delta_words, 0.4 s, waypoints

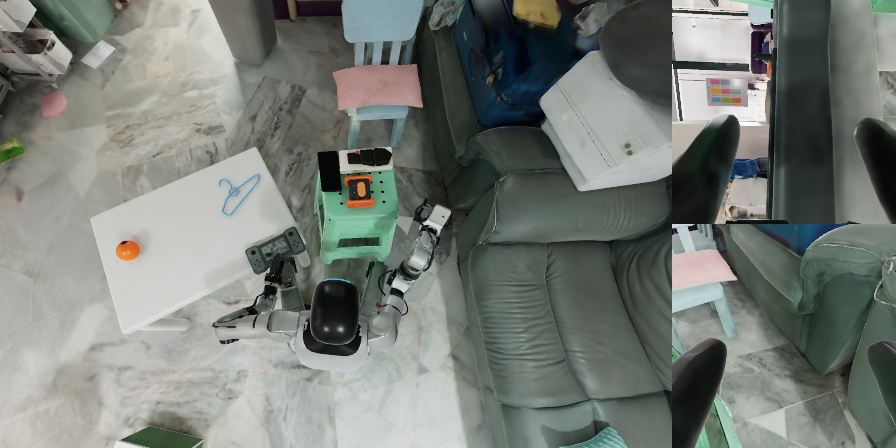R 343 890 375, 45 28 85, 88 -1 -47, 78. L -199 1095 249, 22 1 97, 0 100 -1, 65. Camera 1549, 1 94 34, 100 -1 0

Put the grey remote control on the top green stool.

R right 0 tipaway 0 L left 1 up 1 away 2 ccw 1 open 1
